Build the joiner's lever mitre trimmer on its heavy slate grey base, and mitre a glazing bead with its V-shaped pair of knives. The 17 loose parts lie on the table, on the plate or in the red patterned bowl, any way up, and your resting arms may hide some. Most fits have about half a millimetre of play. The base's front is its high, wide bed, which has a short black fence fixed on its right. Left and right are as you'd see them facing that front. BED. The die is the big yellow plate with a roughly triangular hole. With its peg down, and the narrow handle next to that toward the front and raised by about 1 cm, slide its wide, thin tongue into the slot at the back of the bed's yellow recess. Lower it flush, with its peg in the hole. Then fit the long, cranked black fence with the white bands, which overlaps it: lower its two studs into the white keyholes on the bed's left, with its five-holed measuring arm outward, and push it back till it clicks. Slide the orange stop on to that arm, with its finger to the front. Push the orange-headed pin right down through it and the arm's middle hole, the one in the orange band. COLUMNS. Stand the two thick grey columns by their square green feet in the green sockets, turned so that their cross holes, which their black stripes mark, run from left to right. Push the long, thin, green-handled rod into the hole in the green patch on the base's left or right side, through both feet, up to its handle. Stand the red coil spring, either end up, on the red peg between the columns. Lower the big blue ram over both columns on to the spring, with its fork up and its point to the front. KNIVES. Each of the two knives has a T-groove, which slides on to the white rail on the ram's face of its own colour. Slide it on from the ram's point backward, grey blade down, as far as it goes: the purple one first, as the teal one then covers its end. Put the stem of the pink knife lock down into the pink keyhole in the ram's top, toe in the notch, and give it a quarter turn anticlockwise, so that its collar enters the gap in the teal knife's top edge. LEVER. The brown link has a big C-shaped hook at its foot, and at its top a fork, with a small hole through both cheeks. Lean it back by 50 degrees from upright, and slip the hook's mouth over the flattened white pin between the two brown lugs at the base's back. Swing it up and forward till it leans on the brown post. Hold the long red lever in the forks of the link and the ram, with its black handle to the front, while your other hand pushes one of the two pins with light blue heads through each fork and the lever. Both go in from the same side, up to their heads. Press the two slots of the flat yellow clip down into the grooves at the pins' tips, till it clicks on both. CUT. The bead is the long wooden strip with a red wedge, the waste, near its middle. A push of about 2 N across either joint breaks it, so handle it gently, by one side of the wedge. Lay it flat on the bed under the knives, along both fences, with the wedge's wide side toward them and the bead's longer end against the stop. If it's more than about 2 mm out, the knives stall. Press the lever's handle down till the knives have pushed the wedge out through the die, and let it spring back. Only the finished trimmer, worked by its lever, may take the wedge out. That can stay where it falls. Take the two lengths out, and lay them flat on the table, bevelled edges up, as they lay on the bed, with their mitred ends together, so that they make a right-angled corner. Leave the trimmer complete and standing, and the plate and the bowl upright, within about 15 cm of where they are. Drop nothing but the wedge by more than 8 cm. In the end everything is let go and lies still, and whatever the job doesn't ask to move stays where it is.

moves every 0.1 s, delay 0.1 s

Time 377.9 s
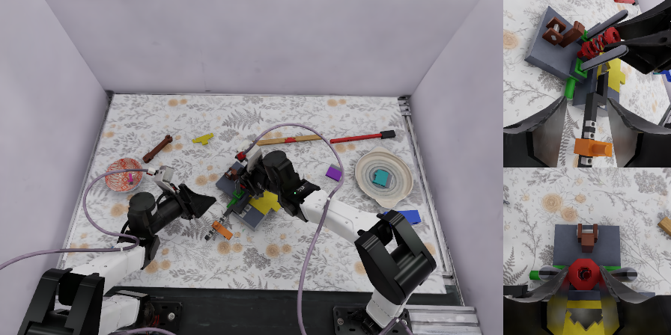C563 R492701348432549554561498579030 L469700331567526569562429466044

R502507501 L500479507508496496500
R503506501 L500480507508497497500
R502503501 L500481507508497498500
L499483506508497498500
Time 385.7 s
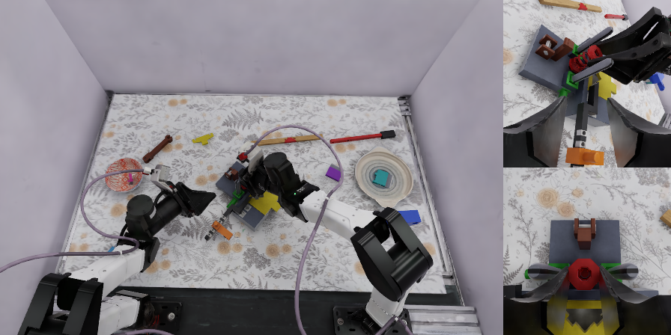C563 R493704348433550554563500578030 L470694332566518573560429464044

R498495500
R499495500
R499495500
R498495500
R499496500
R498496500
R498496500
R499497500
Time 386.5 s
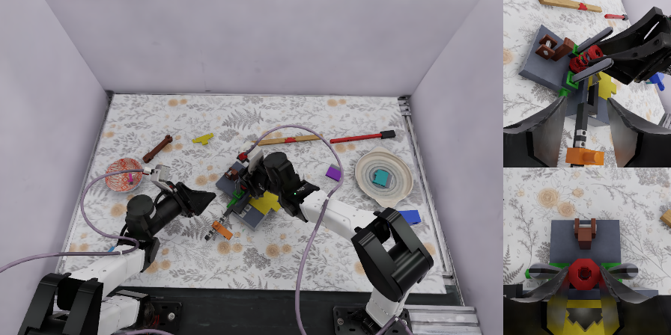C563 R493704348433550554563500578030 L470694332566518573560429464044

R500499502
R502501503500501500490
R502502504
R501502506
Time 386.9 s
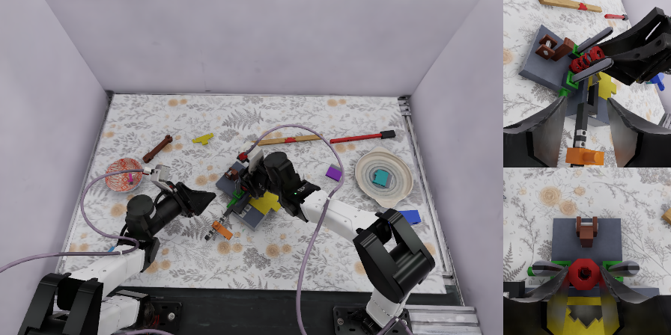C563 R493704348433551553562500578030 L470694332566518573560429464044

R500502505
R500502505
R500503505
R500504505
R500504505
R499505504
R499505504
R499505504
R499505504
R499505504
R499505504
R499504504
R499504504
R500504503
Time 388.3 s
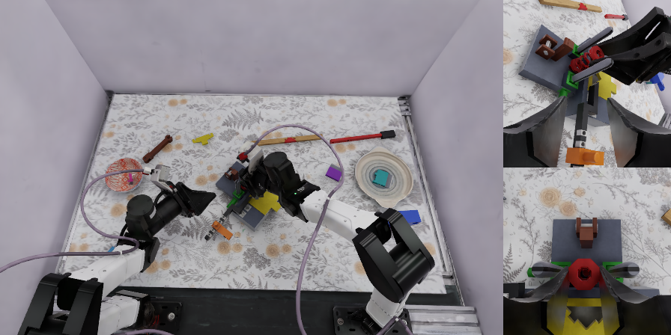C563 R493704348432550554562500578030 L470694332566518573560429464044

R501504501
hold
R500497499
R500497499
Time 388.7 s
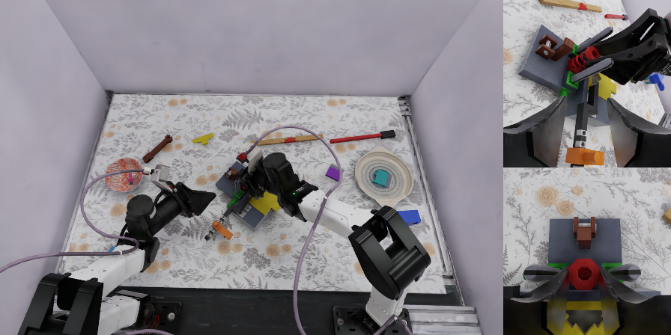C563 R493706349433551554563500578030 L470694332566518573560429464044

R500497499
R501497499
R501497500
R501497500
R500497499
R500497499
R500497499
R501497500
R501497500
R501497500
R500498499
R500498499
R500498499
R500500500
R500502500
R500505500
R500507500
R500508499
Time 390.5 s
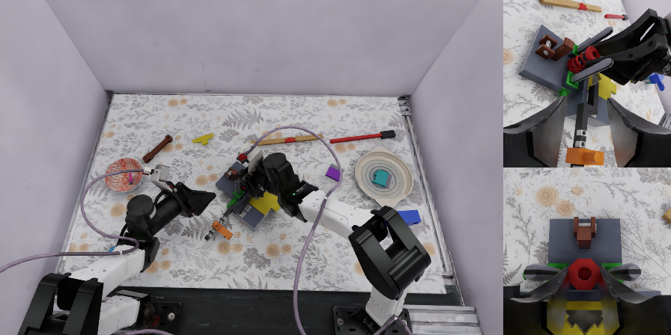C563 R493706349433550554563500578030 L470694332566518573560429464044

R501510499499500499490
R501511499
R502512498498500498490
R501512498498500498490
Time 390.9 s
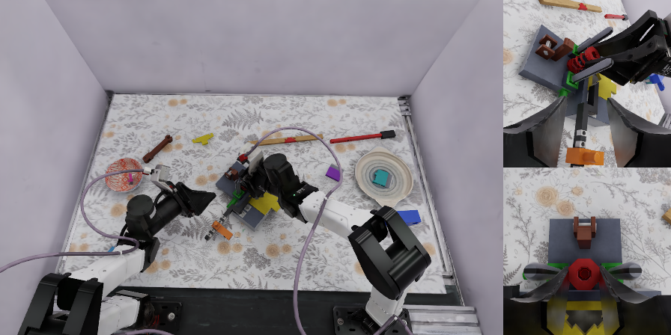C563 R493706348433550555563500578030 L470694332566518573560429464044

R501512498498500498490
R502512498498500498490
R502512499498500498490
R502512499498500498490
R502512498498500498490
R501512498497500498490
R501512498497500498490
R502511499497500498490
R502511499498500498490
R501511498
R501509498
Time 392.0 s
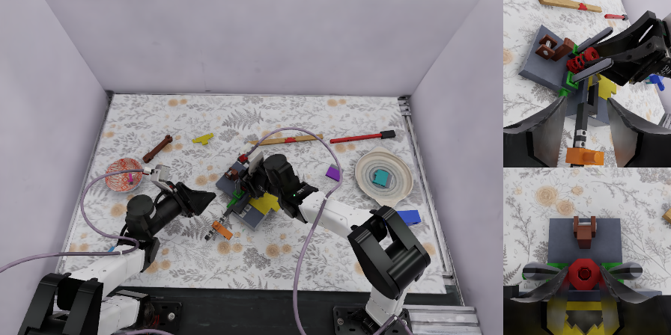C563 R493707348433550555563500578030 L470694332566518573560429464044

R501507498
R500500500500500500490
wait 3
R499500499500500500514
R499500499500500500507
R499501499500500500506
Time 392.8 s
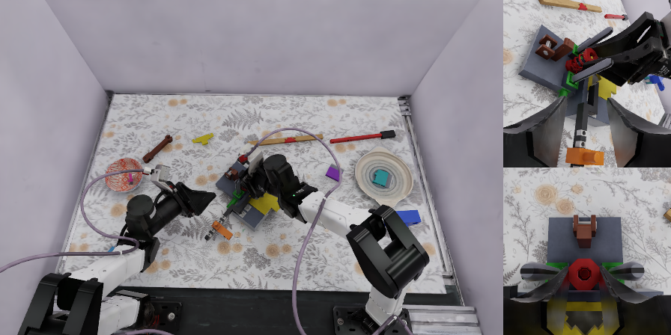C563 R493708348433551554563500578034 L470694332566518573560429464044

R498495502
R495487506504500503500
R494484508505500504500
R494483508506500504500
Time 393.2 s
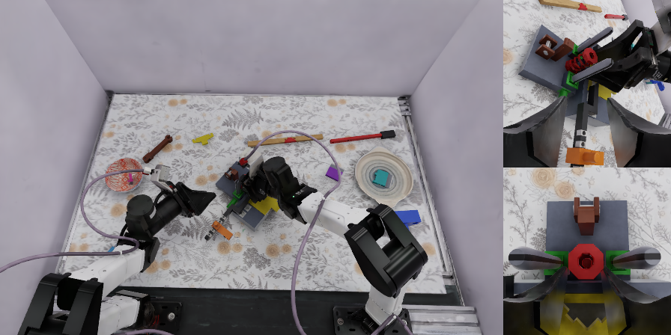C563 R495712346435555552563501578036 L470694332566518573560429464044

R494483508506500504500
R494483508506500504500
R494484507505500504500
R495486506504500503500
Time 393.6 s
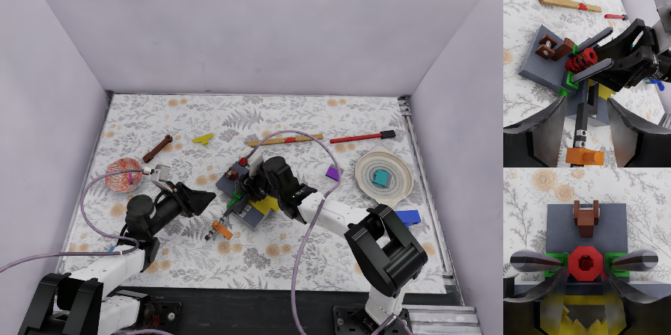C563 R494711347434554553563501578036 L470694332566518573560429464044

R496489505503500503500
R498490504
R498492503
R498493501
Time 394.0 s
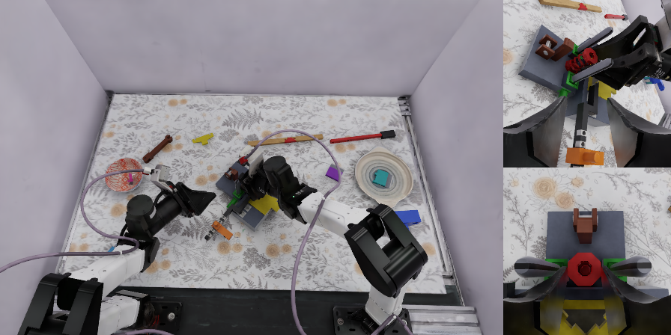C563 R494709348433551554563500578036 L470694332566518573560429464044

R498494500
R499495501
R500496501
R500497500
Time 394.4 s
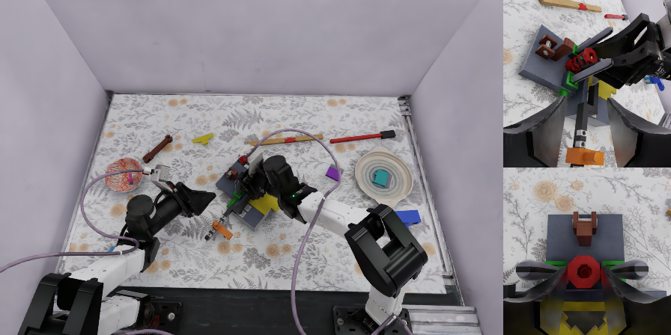C563 R493709348433551554563500578036 L470694332566518573560429464044

R500498499
R500498499
hold
hold
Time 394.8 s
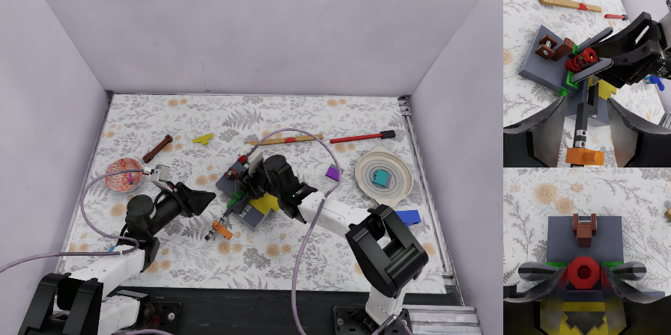C563 R493708348433550554563500578036 L470694332566518573560429464044

R500502499
R500502499
R500502499
R501502499
R504499497 L500500500500500500513
R508496496 L500500500500500500513
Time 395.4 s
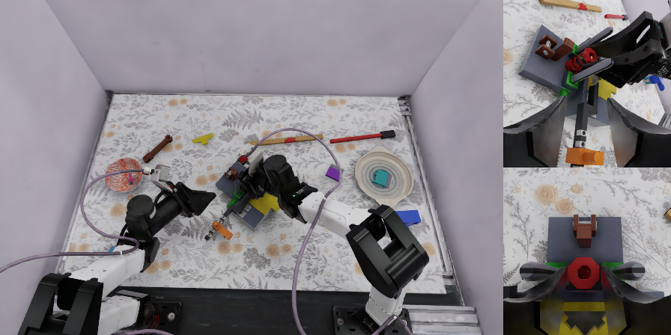C563 R493707348433550555563500578036 L470694332566518573560429464046

R511493492 L500500500500500500510
R515494488
R519499485
R522506484496500497500
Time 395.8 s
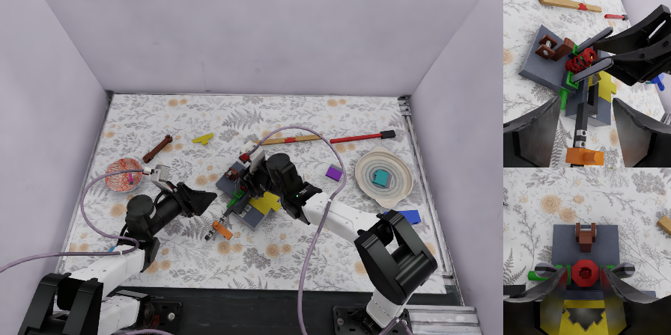C563 R493701348431546556562499578036 L470694332566518573560429464057

R521509485496500496500
R520508487495500496500
R518505491495501496500
R517503493495501496500
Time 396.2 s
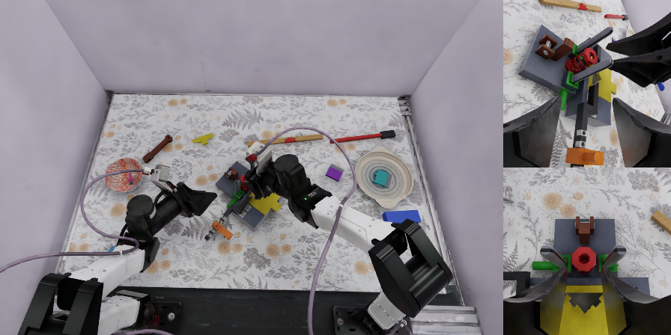C563 R497697345431546556563500578036 L470694332566518573560429464057

R517501496495502496500 L507493507502502501500
R516498497494502497500 L514486514504504503500
R515493499494502497500 L524478521506507504500
R514487501495502498500 L530475526506509506500
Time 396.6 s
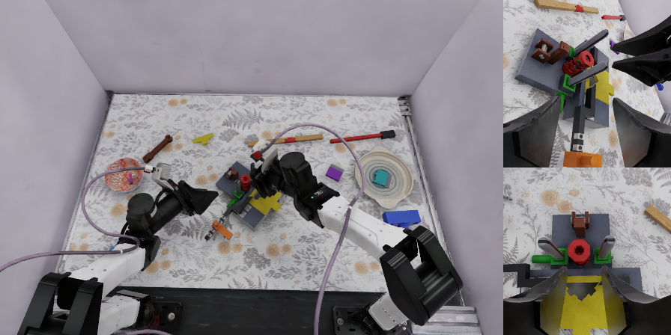C563 R501694345433548556564501576036 L472691334567516572559430460057

R511488501496501499500 L525485521503507506500
R514485500496501499500 L527489519502507506500
R516483499494502499500 L529491518502507507500
R520477498493503499500 L536489520503508507500
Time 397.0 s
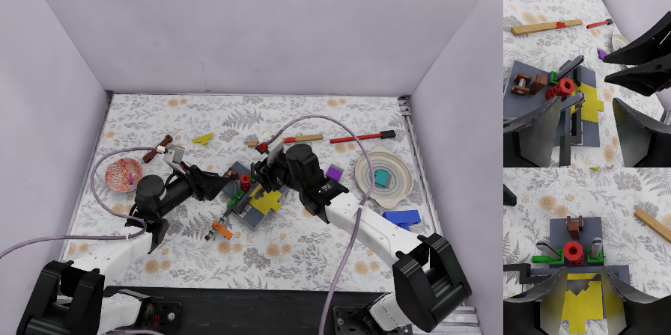C563 R504688346433547557566502575036 L481683341573512567558436449057

R522469497493504499500 L538485520505509507500
R517480495494503499500 L526493514503506506500
R519482492493503499500 L524497511502505506500
R521486489491503499500 L526499510502505506500
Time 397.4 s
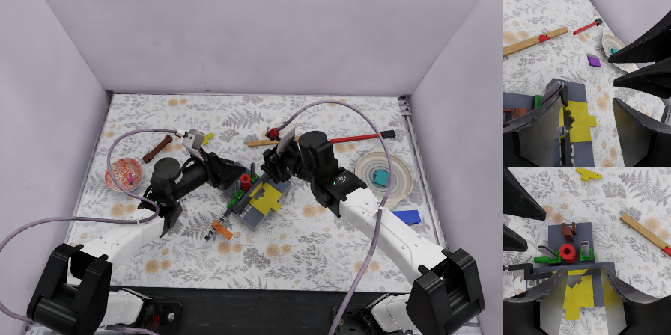C563 R509675347434546560568502573036 L491676345578510562555442440057

R522486490490503498500 L529497511502506505500
R524478488491503499500 L535495512504507505500
R524474485492503500500 L537495512505507505500
R526476482491503500500 L541496511505507506500
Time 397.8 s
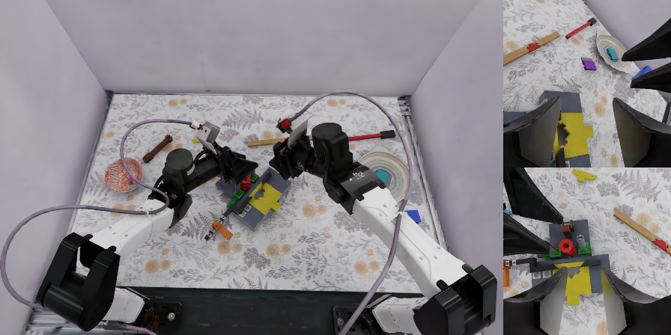C563 R515666345436547560570505571036 L500673348582510557552447434057

R527478480490504500500 L544497509506508506500
R526480478490504500500 L545499508506508506500
R525483477489504499500 L546501508507508506500
R518494481490502499500 L533505506504505505500
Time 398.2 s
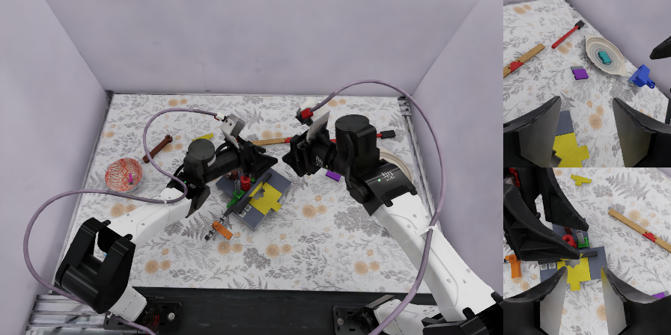C563 R522653341437547562573508568036 L514670350586508550547454425057

R518495481490502499500 L533507504504505505500
R518496479490502499500 L535508503505505504500
R521492477490503500500 L544507504507507504500
R516493482492502500500 L536508502505505504500
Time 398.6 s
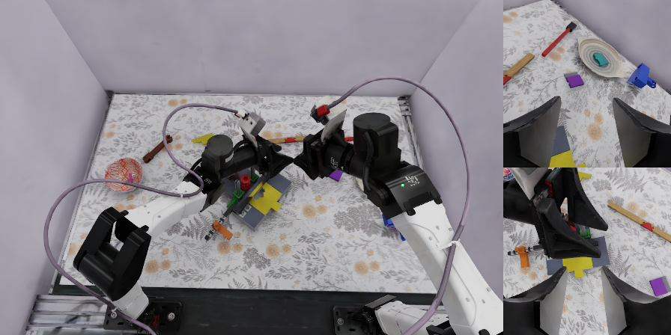C563 R528647336438549562575510566036 L525670350589507544543460419057

R514495482492502500500 L536509500506505503500
R512499482492502500500 L536509500506505503500
R513501482491502499500 L544509500508506502500
R511503486492502499500 L535509499506505502500
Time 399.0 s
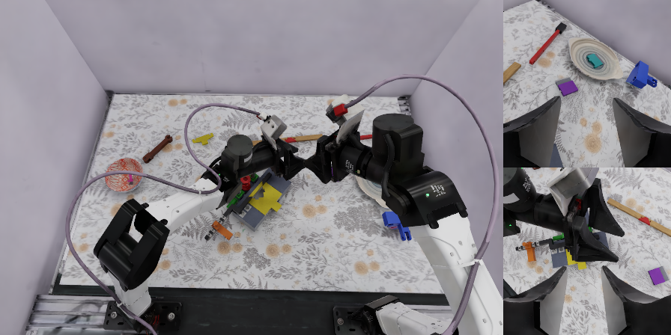C563 R532641331439549563576512564036 L536673349592507539539465415057

R509500487493502500500 L534511496506505502500
R508502488492501500500 L534510496507505501500
R509503487492502500500 L543510496509506501500
R507505491493501500500 L534510496507504501500
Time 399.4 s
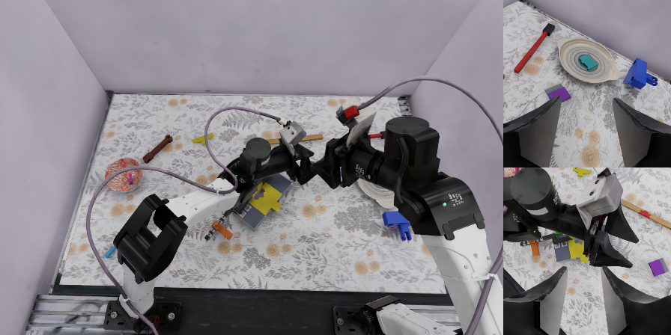C563 R535638327440549563577513563036 L547676347594507533533470411057

R506505490493501500500 L534514492507505501500
R506505491493501500500 L533515492507504500500
R506504492493501500500 L540515492509505500500
R505506494494501500500 L532514493507504500500
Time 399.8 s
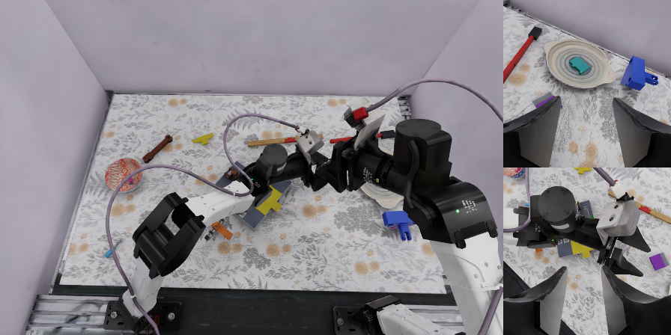C563 R537636324440550563577515562036 L557680344596505528528476407057

R504506494494501500500 L532517489507505500500
R503507494494501500500 L531516488507504500500
R504506494494501500500 L537518488509505499500
R503507496494501500500 L529516490506504499500
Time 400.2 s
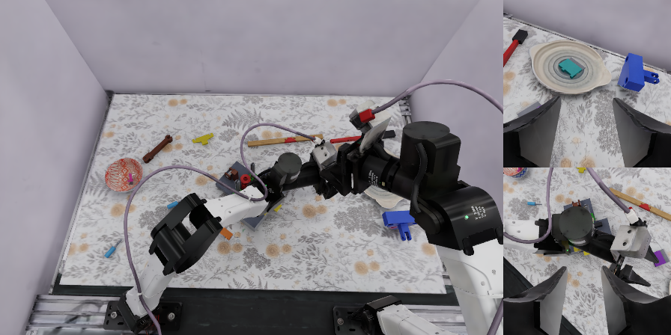C563 R538634321440550563578515561036 L566685340597504523523481405057

R502507498494501500500 L529519486506504500500
R501509500494500500500 L528520485506504499500
R500510501494500499500 L533521484508504499500
R500510502494500499500 L526518487507503499500
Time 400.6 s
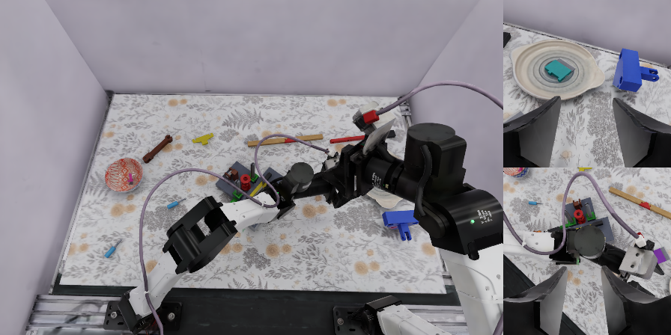C563 R539634320441550563578516561036 L574692335598503518518486403057

R499510502495500499500 L525522483506504500500
R499510503495500499500 L524522483506504499500
R499510504496500499500 L526520484507504498500
R500508503497500500500 L527527480507504498500
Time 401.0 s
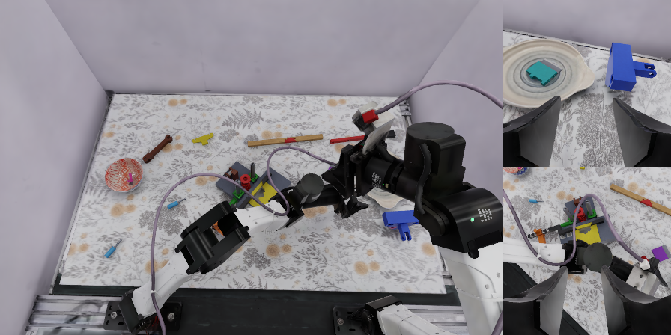C563 R539635320441552562578517561036 L581698329599502513513491401057

R500504501 L525529478506504499500
L520521483505503499500
L516517486505502499500
L514512490505501498500
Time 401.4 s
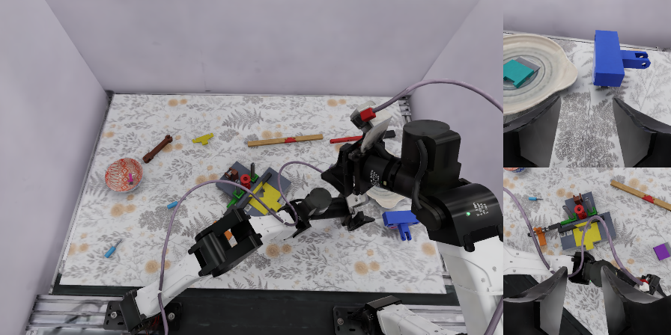C563 R539636321441553561578518560036 L588707322600502508508495400057

L513510491505501498500
L512513491504501498500
L510514490503501499500
R500498500 L509512492
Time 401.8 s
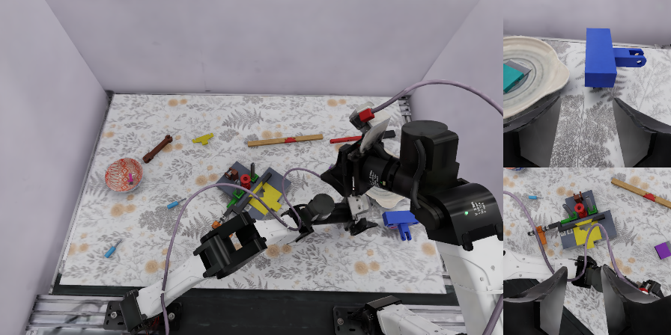C563 R539637321441554560578519560036 L590710319600500506506498400057

R500497500 L507509494502501499500
R500497500 L507507495
R500498500 L507508495502501499500
R500498501 L508510493
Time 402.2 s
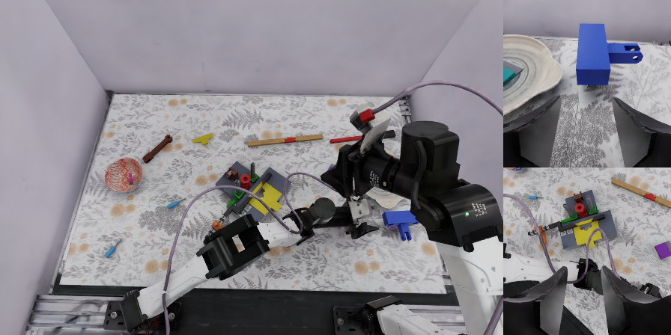C563 R539637320441554560578519560036 L592712317600499506506499400057

L507510493
L505508495
L504506497
L503504499
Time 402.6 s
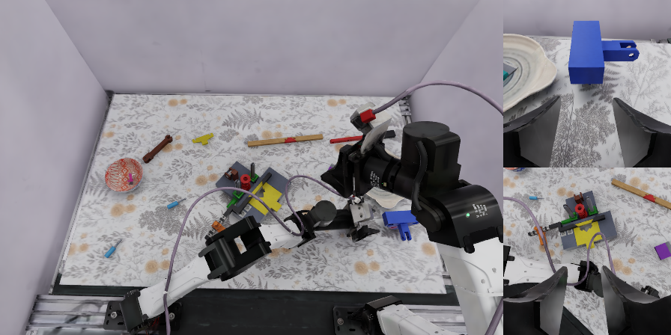C563 R539636320441553560578519560036 L592713316600499505505500400057

L503504499
L503504500
L503504499
L502504499
L501503499
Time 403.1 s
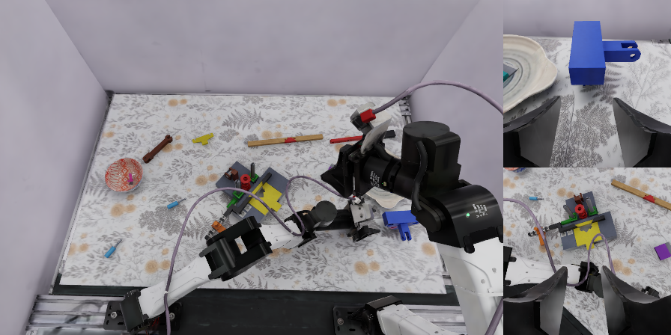C563 R539636320441553561578519560036 L593714316600498505505501400057

hold
hold
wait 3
L504499501
L509499501
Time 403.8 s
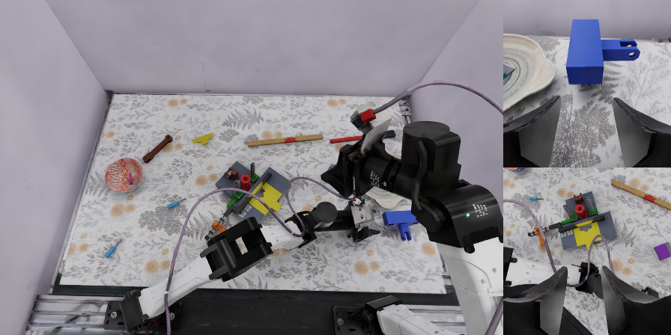C563 R539636320441553561578519560036 L593714315600498505505501400057

L513500502499500501500
L515504501499500503500
L514509499498500505500
L513511499498500505500
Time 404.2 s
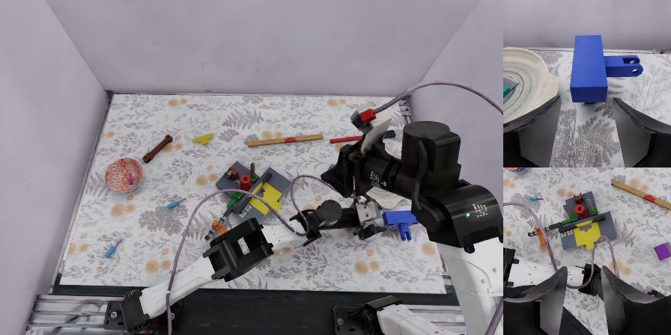C563 R539636320441553561578519560036 L598711317600495505505502400057

L509512499497500505500
L508512499498500505500
L507512500498500504500
L507510500498500504500
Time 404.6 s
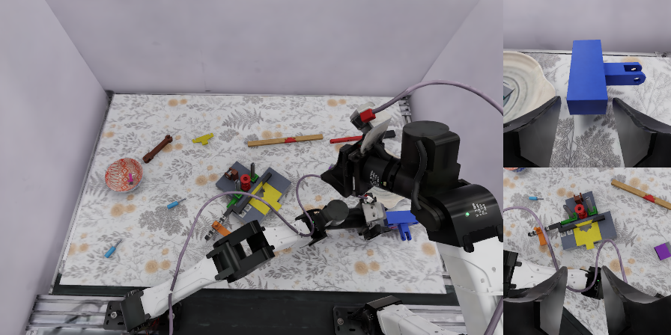C563 R539636321441553560578519560036 L601711316600496505505502400057

L507509499498500503500
L506510498498500504500
L505508498498500503500
L503509498498500504500
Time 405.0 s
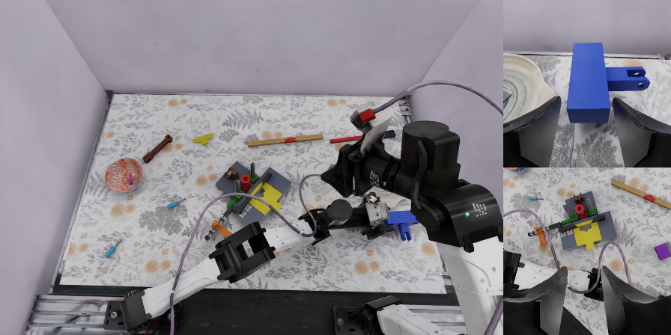C563 R539636321441553560578519560036 L603712317600497505505502400057

L502508499498500503500
L500508499498500503500
L500508499498500503500
L500508499498500503500
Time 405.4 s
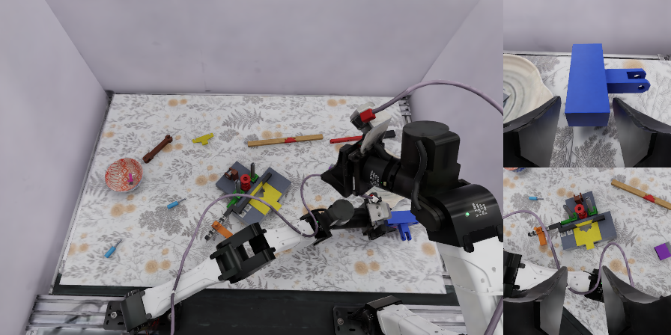C563 R539636321441553560578519560036 L604712317600497505505502400057

L500508499498500503500
L500506499
L500504499
hold
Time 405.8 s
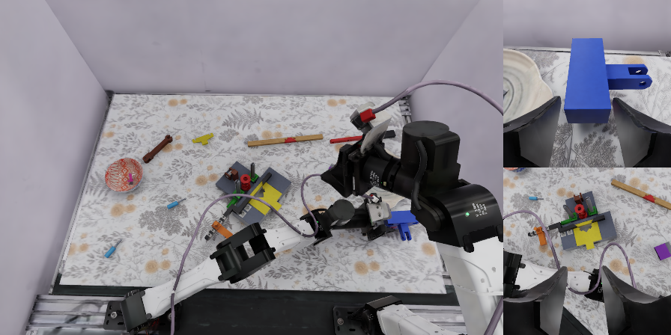C563 R539636321441553560578519560036 L604714317600499505505501400057

hold
hold
hold
hold
L500499500500500500460
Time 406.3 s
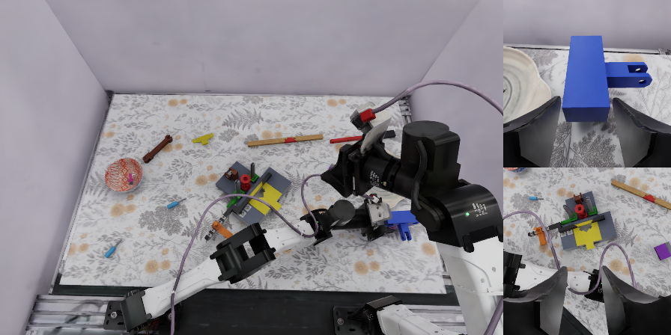C563 R539636321441553561578519560036 L604714316600500505505501400057

L500499500500500500460
L500499500500500499460
L500499500500500499465
L500499500500500499465
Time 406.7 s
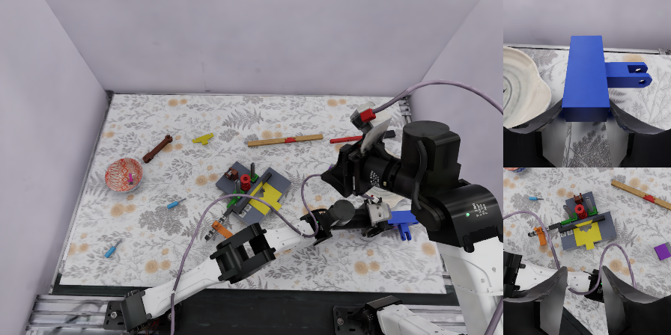C563 R539636321441553561578519560036 L604714316600500505505501400036

L500499500500500500465
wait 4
L500494500
L500489500
L500482500
L499475500
L497467503499499500490
L495460507
L490454512496498500490
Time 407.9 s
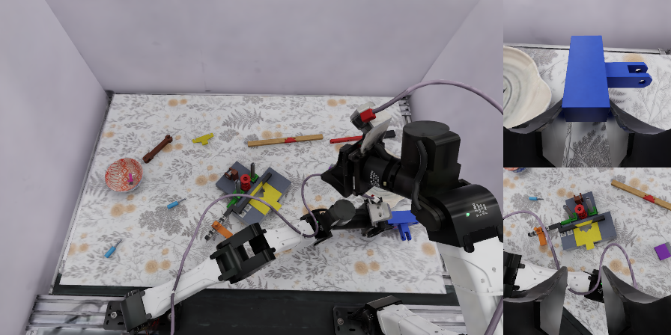C563 R539636321441553561578519560036 L604714316600501505505500400036

L486447517494497498490
L482442522492496496490
L478437529492495494490
L474432535492494493490
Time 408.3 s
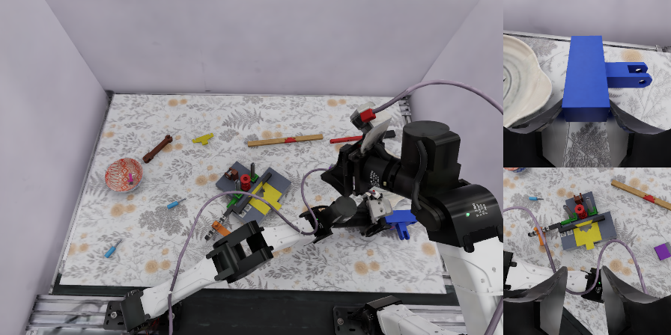C563 R539636321441553561578519560036 L601713317599508506507493401036

L479434528495495492490
L479431526495495491490
L476430524493495490490
L469430528491493491490
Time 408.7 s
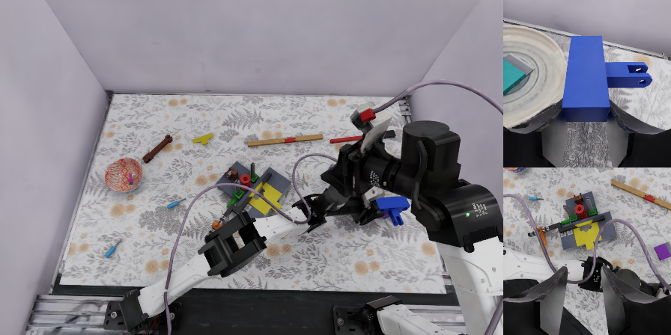C563 R539636321441553561578519560036 L595708325599511511513483402036

L474435525493494491490
L481437521497496490490
L479436519496496490490
L472439518493495491490
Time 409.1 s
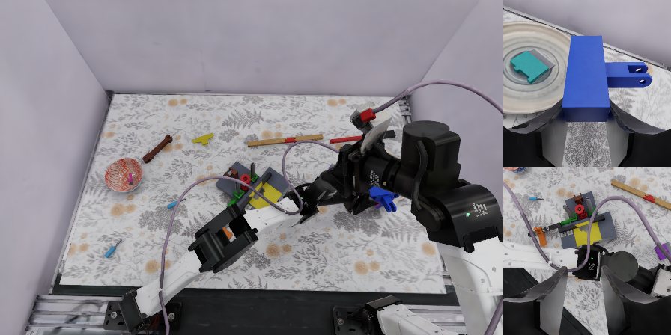C563 R539636321441553561578519560036 L589703331598512516519474405036

L466437520492494491490
L473436521495495490490
L470432523495494488490
L466434520493494489490
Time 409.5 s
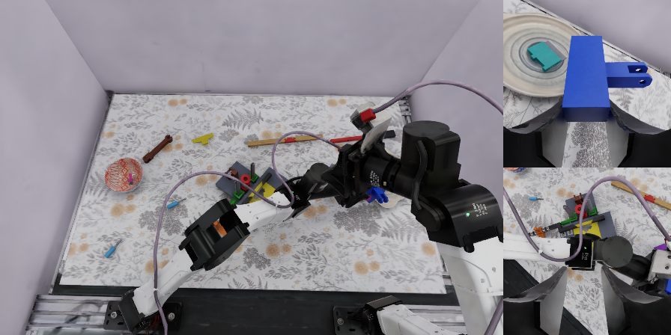C563 R539636321441553561578519560036 L582699336597514521525464410036

L461438517491494490490
L456435519490493489490
L467438515494495488490
L465440513494495488490
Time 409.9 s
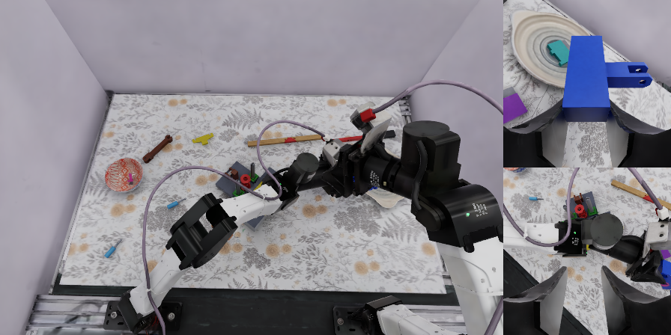C563 R539636321441553561578519560036 L572694342595516527531453418036

L466444510493495489490
L460446508491495489490
L454442510490493488490
L454441511491493488490
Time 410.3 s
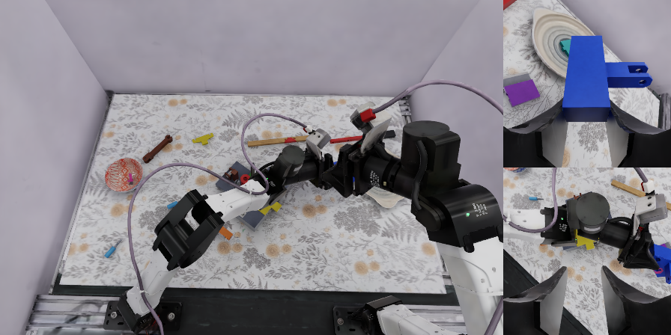C563 R539636321441553561578519560036 L562691346593517532536443427036

R494504506 L452442508490493487490
R489507513 L452446505490493487490
R486509517 L455453501490494488490
R481515525 L455455500490494488490
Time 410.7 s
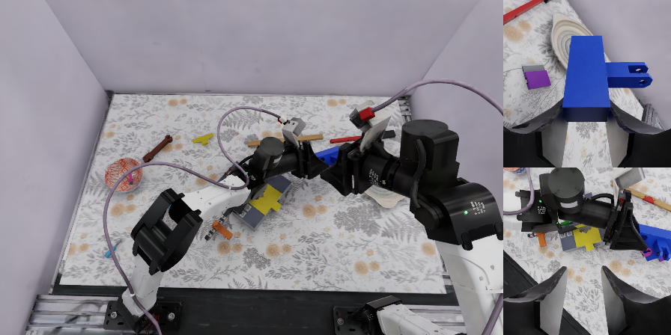C563 R538636322440553561578519560036 L549684350590518540541431440036

R476519529 L453456499489493487490
R477520529 L457458497490494488490
R475526531 L456460496490494487490
R473527531 L457461495491494487490
